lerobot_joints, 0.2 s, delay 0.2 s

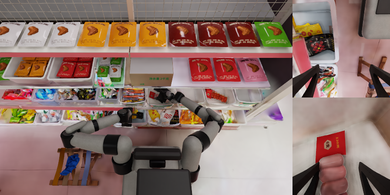R joints -49 37 -62 -90 36 26 -20, 530 -30 446, 38 57 -73, 89 -43 13, 64. L joints -55 73 -75 -141 -7 57 -58, 309 186 474, 1 0 -100, -100 0 -1, 89. Camera -106 33 1592, 47 2 -88, 2 -100 -1
{"right_j1.pos": -49.4, "right_j2.pos": 36.7, "right_j3.pos": -62.4, "right_j4.pos": -90.2, "right_j5.pos": 36.4, "right_j6.pos": 26.4, "right_j7.pos": -19.6, "right_grip.pos": 71, "left_j1.pos": -54.5, "left_j2.pos": 72.8, "left_j3.pos": -74.5, "left_j4.pos": -140.7, "left_j5.pos": -7.3, "left_j6.pos": 57.2, "left_j7.pos": -57.8, "left_grip.pos": 99}

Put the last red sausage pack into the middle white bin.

{"right_j1.pos": -49.4, "right_j2.pos": 36.5, "right_j3.pos": -62.2, "right_j4.pos": -89.8, "right_j5.pos": 36.6, "right_j6.pos": 27.1, "right_j7.pos": -19.5, "right_grip.pos": 73, "left_j1.pos": -54.5, "left_j2.pos": 72.8, "left_j3.pos": -74.5, "left_j4.pos": -140.7, "left_j5.pos": -7.3, "left_j6.pos": 57.2, "left_j7.pos": -57.8, "left_grip.pos": 99}
